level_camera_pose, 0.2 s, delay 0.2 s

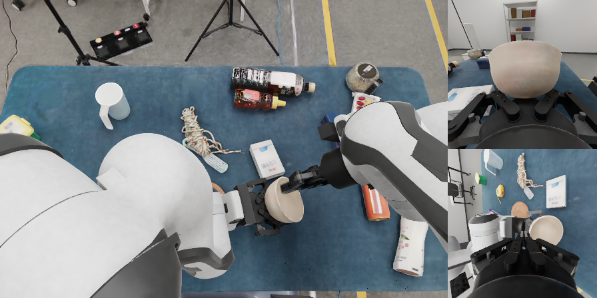R 147 630 158, -61 78 -10, 76 62 18, 1. L 165 783 151, 93 31 19, 20 -1 -98, 85. Camera 844, 1 93 36, 100 -1 0
R537658289439578490576562518001 L541696288593531519520499402085

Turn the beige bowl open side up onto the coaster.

R539657287440579488578561515000 L541696287593531519520499402085
